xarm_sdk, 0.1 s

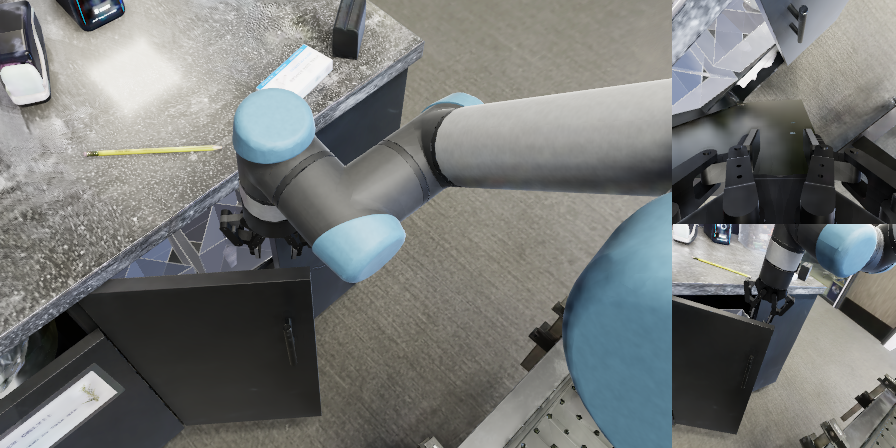R 614 112 -36, 11 0 -99, -66 -74 -7, 40. Camera 263 325 714, 37 -34 -86, -67 -74 0
arm.set_servo_cartesian([614.0, 112.2, -35.8, -175.7, -4.6, -42.1])
arm.set_gripper_position(398)

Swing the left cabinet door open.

arm.set_servo_cartesian([589.6, 130.1, -47.1, -176.0, -4.3, -42.1])
arm.set_gripper_position(400)
